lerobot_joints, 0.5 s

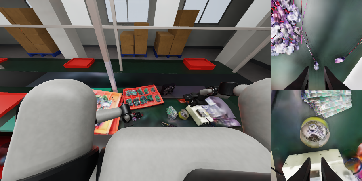R joints -33 92 -50 -115 -2 8 -56, 389 -373 173, 0 10 -100, 100 2 0, 14. L joints -22 48 -69 -120 13 72 -12, 302 115 26, 0 -3 -100, -94 -35 1, 20. Torso joints 660. Base. Camera 63 61 669, 70 -1 -72, 0 -100 1
{"right_j1.pos": -32.7, "right_j2.pos": 91.5, "right_j3.pos": -50.2, "right_j4.pos": -114.6, "right_j5.pos": -1.7, "right_j6.pos": 7.8, "right_j7.pos": -55.8, "right_grip.pos": 15, "left_j1.pos": -21.9, "left_j2.pos": 47.6, "left_j3.pos": -69.1, "left_j4.pos": -119.7, "left_j5.pos": 13.3, "left_j6.pos": 72.0, "left_j7.pos": -12.2, "left_grip.pos": 22, "t1.pos": 659.8, "forward.pos": 0.0, "left.pos": 0.0, "turn_left.pos": 0.0}

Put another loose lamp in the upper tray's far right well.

{"right_j1.pos": -32.7, "right_j2.pos": 91.5, "right_j3.pos": -50.2, "right_j4.pos": -114.6, "right_j5.pos": -1.7, "right_j6.pos": 7.8, "right_j7.pos": -55.8, "right_grip.pos": 16, "left_j1.pos": -21.4, "left_j2.pos": 46.8, "left_j3.pos": -69.5, "left_j4.pos": -117.6, "left_j5.pos": 12.2, "left_j6.pos": 70.5, "left_j7.pos": -12.6, "left_grip.pos": 24, "t1.pos": 659.8, "forward.pos": 0.0, "left.pos": 0.0, "turn_left.pos": 0.0}
